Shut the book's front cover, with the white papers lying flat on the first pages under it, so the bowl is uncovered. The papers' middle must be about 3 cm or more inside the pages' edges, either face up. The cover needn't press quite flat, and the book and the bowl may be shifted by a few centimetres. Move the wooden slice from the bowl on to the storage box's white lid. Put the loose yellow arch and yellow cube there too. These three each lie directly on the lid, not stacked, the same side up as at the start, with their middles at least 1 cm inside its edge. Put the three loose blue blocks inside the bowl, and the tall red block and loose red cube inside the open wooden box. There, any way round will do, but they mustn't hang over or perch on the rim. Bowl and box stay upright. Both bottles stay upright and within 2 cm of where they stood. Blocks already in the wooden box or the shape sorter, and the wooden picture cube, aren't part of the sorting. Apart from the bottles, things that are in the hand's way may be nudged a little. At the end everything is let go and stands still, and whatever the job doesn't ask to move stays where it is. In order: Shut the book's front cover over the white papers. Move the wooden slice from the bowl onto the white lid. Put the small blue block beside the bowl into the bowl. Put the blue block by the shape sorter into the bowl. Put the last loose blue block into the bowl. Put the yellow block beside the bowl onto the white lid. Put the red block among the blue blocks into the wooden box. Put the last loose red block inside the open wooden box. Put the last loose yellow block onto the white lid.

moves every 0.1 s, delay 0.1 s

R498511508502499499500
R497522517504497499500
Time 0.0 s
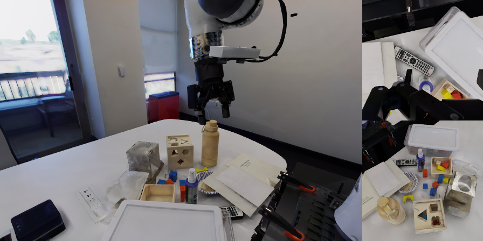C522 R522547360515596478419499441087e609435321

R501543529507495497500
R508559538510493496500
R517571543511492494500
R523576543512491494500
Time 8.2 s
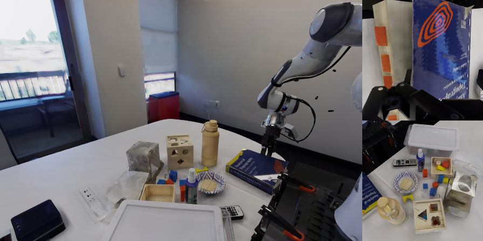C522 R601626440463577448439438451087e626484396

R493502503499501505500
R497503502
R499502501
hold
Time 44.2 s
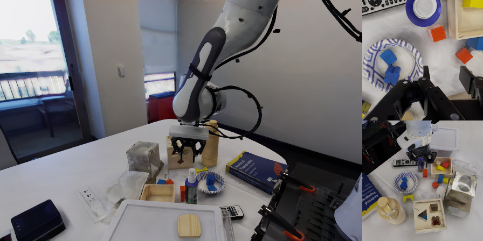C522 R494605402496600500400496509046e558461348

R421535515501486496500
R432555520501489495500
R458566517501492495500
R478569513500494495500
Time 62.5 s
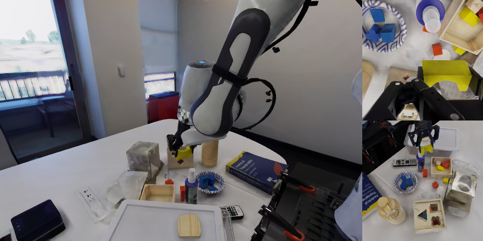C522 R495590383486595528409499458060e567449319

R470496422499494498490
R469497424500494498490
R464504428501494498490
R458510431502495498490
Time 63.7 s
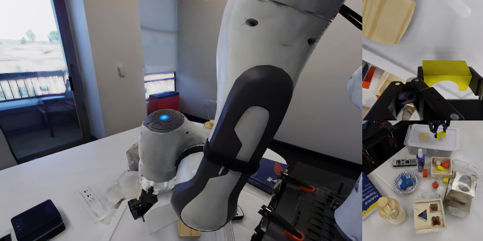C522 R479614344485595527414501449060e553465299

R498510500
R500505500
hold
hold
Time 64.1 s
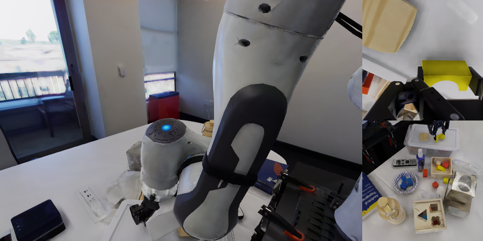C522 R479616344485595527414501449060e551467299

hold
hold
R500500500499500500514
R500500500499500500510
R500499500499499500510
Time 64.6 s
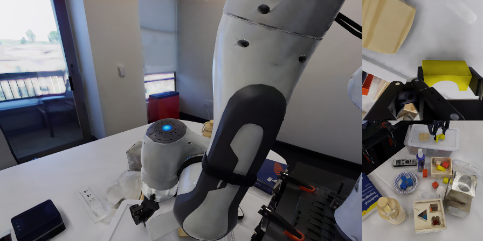C522 R479616344485595527413500450065e551467299

R499499500500499500505
R504485500
R509471500
R511456517498498498500
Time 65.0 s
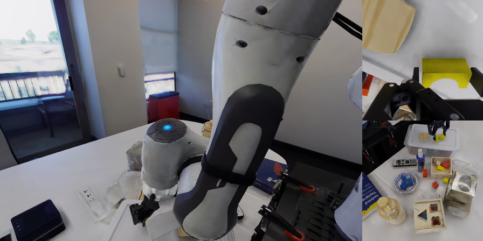C522 R478615345484595527413500450071e552465301

R514445533496498496500
R512455557492497493500
R508467574490496492500
R508480585489495492500
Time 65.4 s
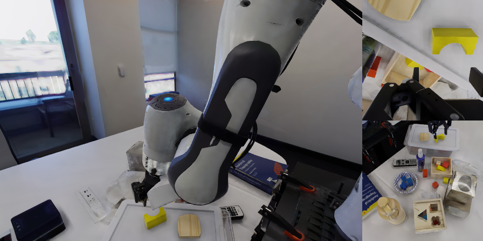C522 R480604358486596523414500449071e556459311

R506489588489495492500
R503496585490495492500
R499501581489494492500
R495514577489494492500
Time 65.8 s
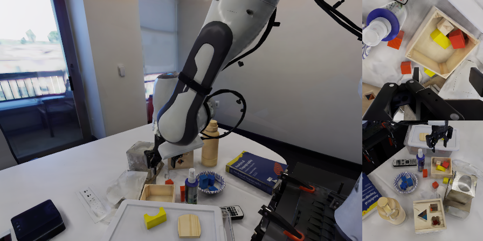C522 R483600388492599513416500446071e556458333

R492529576490495492500
R490552566491496493500
R489572556493496494500
R490582537494496495500
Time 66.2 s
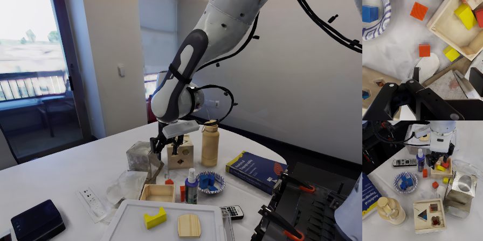C522 R483610412496600503417499444071e552469349

R491585522496497495500
R493574508497498496500
R493561501499498498500
R495543499
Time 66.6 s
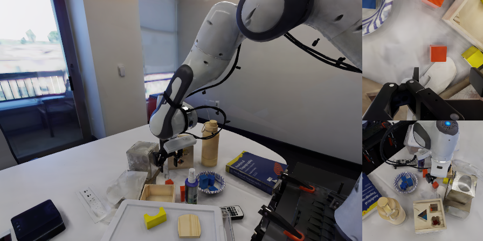C522 R483631415500600500418500443071e546484357

R497530499
R501517499
R503509498
R503505499
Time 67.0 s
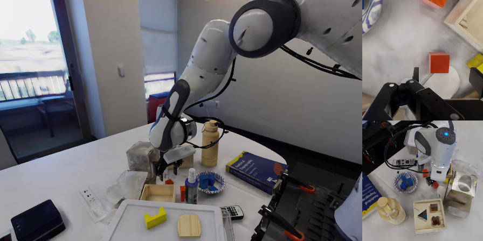C522 R483636414499600501418500442071e544488358

R503504499
R503504499
R503504499
R503504499
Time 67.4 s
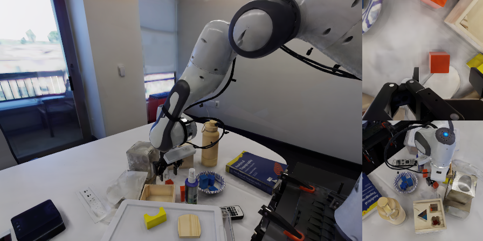C522 R483636414499600501419500442071e544489358

R503503499
R502502499
hold
hold
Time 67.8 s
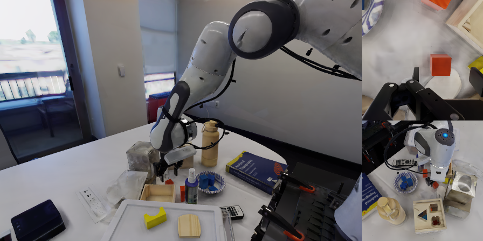C522 R483637414500600500419500442071e544489358

hold
hold
R498506502500499499481
R496513504500498499481
R496518503500498500483
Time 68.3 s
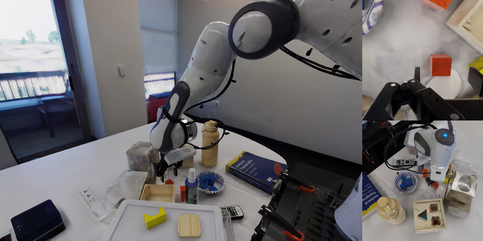C522 R484638414500600500419500441055e543490359

R496521504500499500493
R496519503
R495516504
R496510503
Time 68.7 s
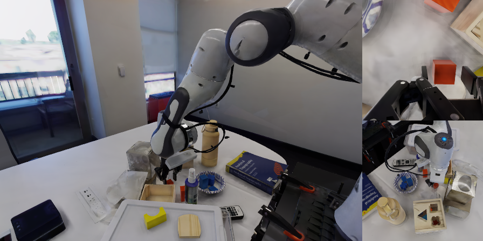C522 R484643413501600501420501440051e543493359

R497506501
R497503501
R497501502
R497501502
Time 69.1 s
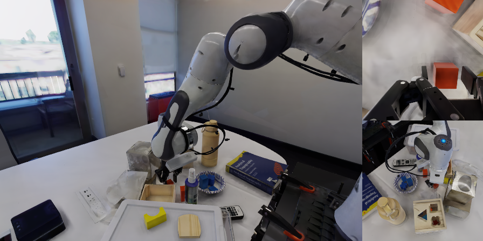C522 R484644413500600501420501440051e542494359

R497501502
R497501502
R497501501
R497501502
R497501502
R498501502
hold
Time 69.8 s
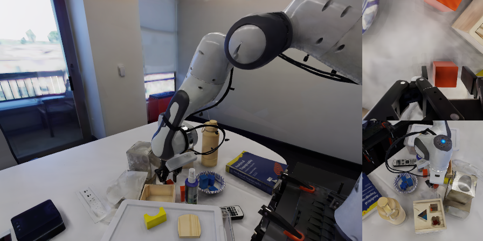C522 R484644414500600500420500441051e543494360

hold
hold
hold
hold
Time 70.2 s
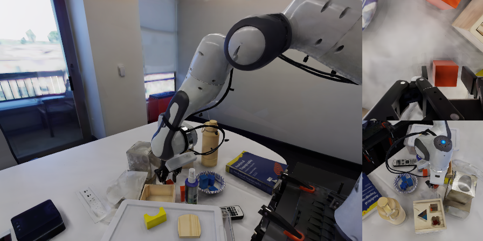C522 R484645414499600501420500440051e542495360

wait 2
R501499499500500499460
R501499499500500499460
R501499499500500499460
R501499499500500499461
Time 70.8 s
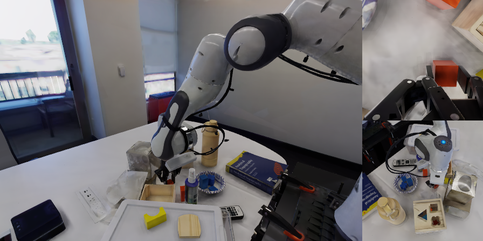C522 R484645414499600501420500440030e542495360

R501499499500500499470
R501499499500500499471
R503491496500500499471
R505483492
R507461491
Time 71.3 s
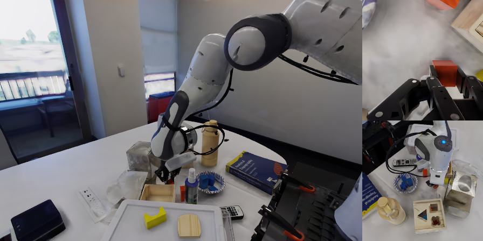C522 R483644413500600500420500440029e543493359

R511440490
R506426481500511499490
R501420471499521499490
R491438459499532499490
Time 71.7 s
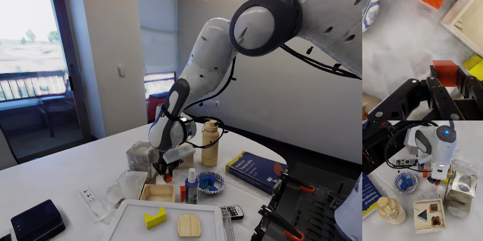C522 R481629412499600501416500446029e544485354

R483459451499539499490
R477488450500543499490
R475509453501544499490
R481531470501533499490
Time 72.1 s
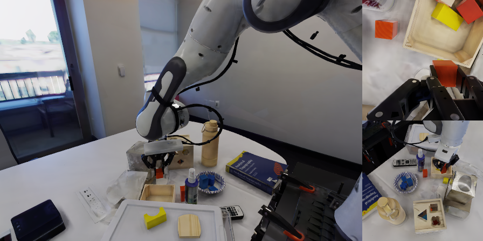C522 R472621394500600499401499486029e542480344

R486547488501522499490
R494551503501513499490
R499549511502508500490
R499540511502506502490
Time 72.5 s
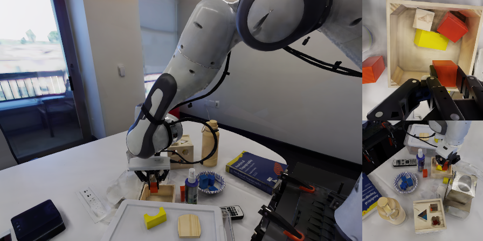C522 R471634391503600499400503498029e538487340

R497531508502504503490
R495522504501504503490
R494516503500503503490
R496510502500503503490
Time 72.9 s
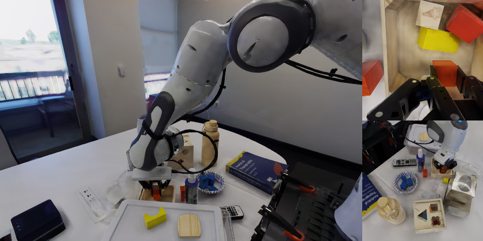C522 R472640392503600500400503498029e536492341

R498506501500503503490
R498503501501503503490
R498502501501503503490
R498502501501503503490
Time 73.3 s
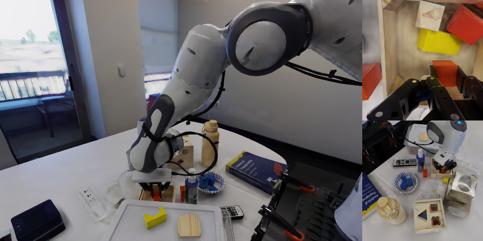C522 R472641391503600500400503498029e536493342

R498502501501503503490
R498502501500503503490
R499502501500503503490
R500502501500503502490
R502501501
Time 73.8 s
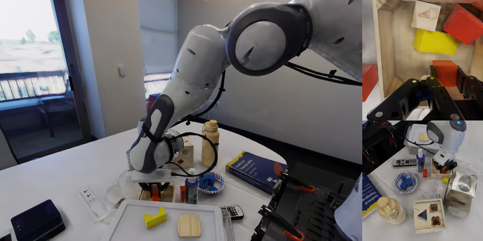C522 R471642392501600500400501500029e536494342

hold
hold
hold
hold
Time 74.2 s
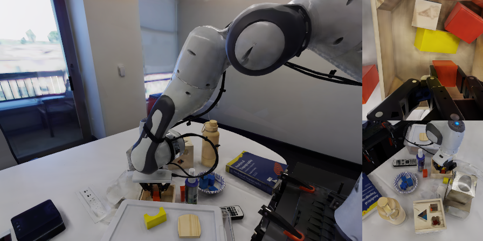C522 R472642392500600500400500502029e536494342

hold
R500498500500500500514
R500498500500500500510
R500498500500500500510
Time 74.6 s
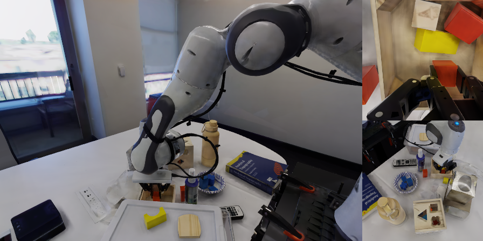C522 R472642392500600500400500502037e536494342

hold
R504486498
R507474497
R515455496498498500500
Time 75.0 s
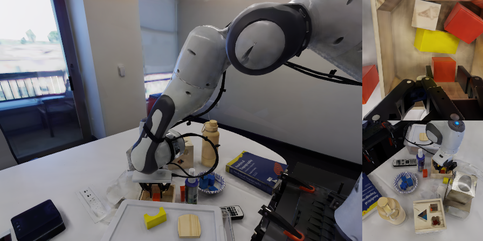C522 R472641392500600500400500502039e537491342

R522439496496497499500
R541447502490492498500
R558460507483487496500
R568477510480486496500
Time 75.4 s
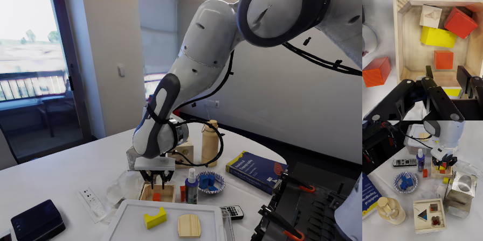C522 R481626393501600492400501496039e544480347

R567488511479486497500
R554497508482488499500
R539503503484489499500
R521507498489492500500
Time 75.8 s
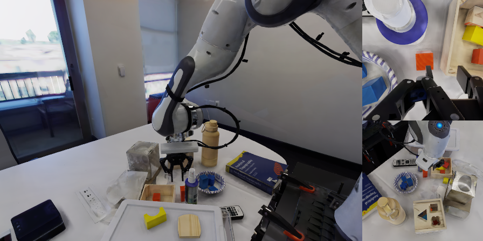C522 R498626398504597475401501487039e550475356

R509510495493494500500
R504509493496495500500
R505509491497496500500
R504507494497497500500
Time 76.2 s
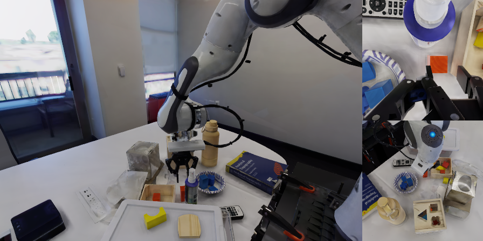C522 R500627396505596472401500484039e552475359

R503505498
R502504501
R501504501
R501504501
